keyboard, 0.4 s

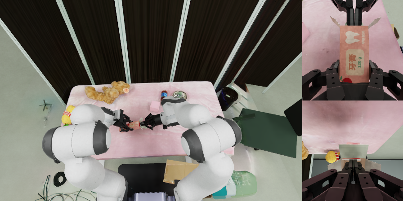R -35 1031 509, -88 47 -3, 3 1 -100, 1. L -116 1064 506, 74 67 2, 2 0 -100, 44. Camera 1197, 2 82 57, 100 -2 0

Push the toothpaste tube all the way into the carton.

R> x1 L> x40
